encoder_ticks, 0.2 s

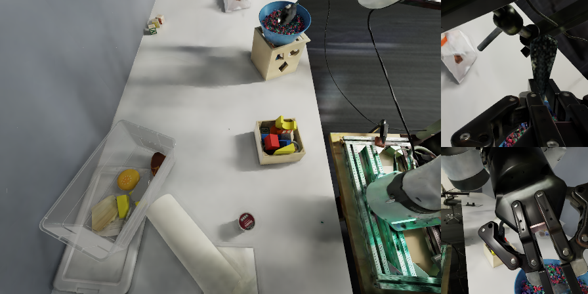R joints -27 -6 -34 -125 -53 151 -69, 588 282 289, 70 -1 -72, -47 -76 -45, 16. Camera -180 526 627, 45 5 -89, 6 -100 -2
1745,1977,1662,622,1446,3763,1260,16

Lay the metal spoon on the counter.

1779,1881,1677,603,1564,3684,1179,0
